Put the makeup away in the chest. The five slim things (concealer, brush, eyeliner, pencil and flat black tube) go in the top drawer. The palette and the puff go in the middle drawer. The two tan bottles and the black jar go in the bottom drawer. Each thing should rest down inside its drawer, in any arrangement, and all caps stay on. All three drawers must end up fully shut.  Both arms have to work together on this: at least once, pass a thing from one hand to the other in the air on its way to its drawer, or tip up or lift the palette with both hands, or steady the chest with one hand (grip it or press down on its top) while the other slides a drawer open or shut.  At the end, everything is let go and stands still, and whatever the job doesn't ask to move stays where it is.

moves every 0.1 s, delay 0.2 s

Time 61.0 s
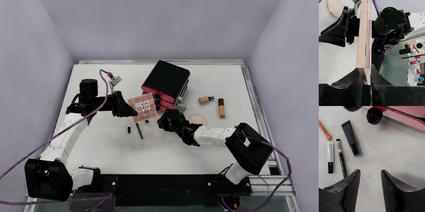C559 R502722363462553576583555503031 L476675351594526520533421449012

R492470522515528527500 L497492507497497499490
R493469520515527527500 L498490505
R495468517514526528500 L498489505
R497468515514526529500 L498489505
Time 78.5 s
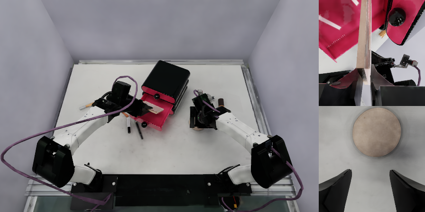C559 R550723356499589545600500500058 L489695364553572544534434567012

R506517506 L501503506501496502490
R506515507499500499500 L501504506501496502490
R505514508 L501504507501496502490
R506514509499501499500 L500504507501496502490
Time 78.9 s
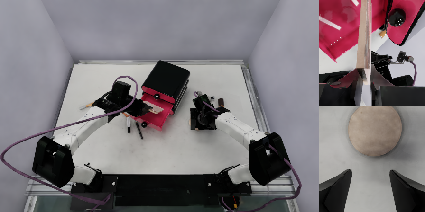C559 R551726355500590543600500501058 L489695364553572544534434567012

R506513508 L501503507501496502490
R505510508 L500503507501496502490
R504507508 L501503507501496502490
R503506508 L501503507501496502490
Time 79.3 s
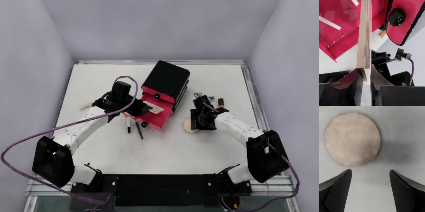C559 R552729355500591541600500501058 L489695364553572544534434567012

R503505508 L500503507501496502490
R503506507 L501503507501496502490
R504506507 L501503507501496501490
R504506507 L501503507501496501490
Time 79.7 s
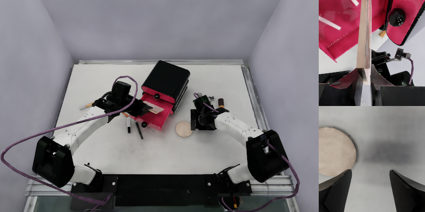C559 R552729355500591542600500501058 L489695364553572544534434567012

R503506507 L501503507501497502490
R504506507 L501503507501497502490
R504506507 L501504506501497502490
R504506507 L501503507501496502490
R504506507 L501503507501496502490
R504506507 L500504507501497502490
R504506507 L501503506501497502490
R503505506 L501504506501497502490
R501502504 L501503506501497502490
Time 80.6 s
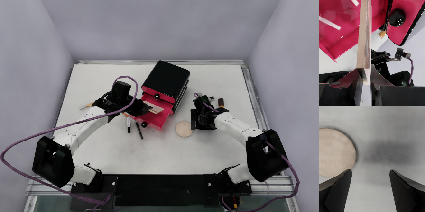C559 R552730356501591541600499500058 L489695364553572544534434567012

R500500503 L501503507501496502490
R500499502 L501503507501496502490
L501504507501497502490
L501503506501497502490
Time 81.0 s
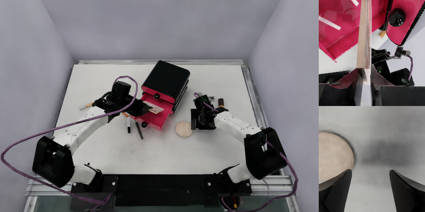C559 R553730357500591542600499501058 L489695364553572544534434567012

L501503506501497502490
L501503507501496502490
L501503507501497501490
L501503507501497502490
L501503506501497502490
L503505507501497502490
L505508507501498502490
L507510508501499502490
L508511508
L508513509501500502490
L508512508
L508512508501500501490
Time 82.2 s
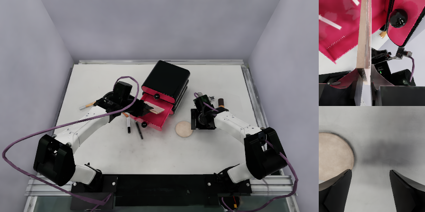C559 R553730357500591542600499501058 L491696365553573543534435567012

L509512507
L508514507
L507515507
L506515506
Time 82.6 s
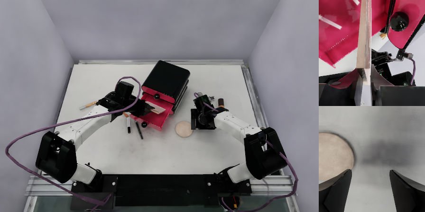C559 R553730357500591542600499501058 L492698366554572543535434567012

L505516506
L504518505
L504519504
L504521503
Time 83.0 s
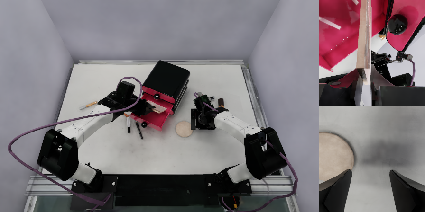C559 R553730357500591542600499501058 L493699368554572544534433566012

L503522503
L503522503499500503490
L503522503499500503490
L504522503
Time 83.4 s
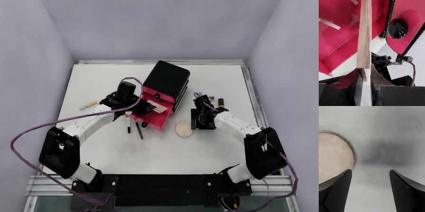C559 R553730357500591542600499501058 L494701369554572544534433566012

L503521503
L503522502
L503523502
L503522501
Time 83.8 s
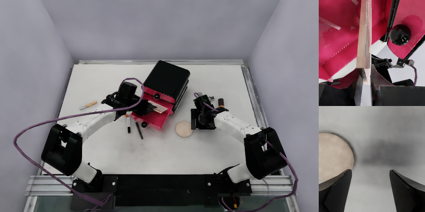C559 R553730357501591542600499501058 L494703370554572544535433566012

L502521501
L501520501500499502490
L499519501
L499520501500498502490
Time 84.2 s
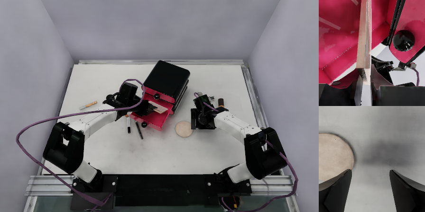C559 R553730357501591542600499500058 L495705371554572544534433566012

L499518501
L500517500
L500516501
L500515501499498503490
